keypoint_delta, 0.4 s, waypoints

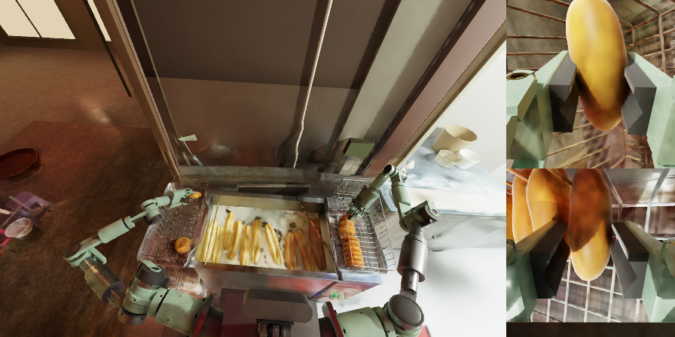R 597 1052 555, -40 83 -38, 0 41 91, 29. L -355 1049 682, 34 71 62, -34 70 -62, 22. Camera 1357, 2 75 66, 100 -2 0

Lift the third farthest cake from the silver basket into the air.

R500500499500507517500493487 L501525500500496503496504497
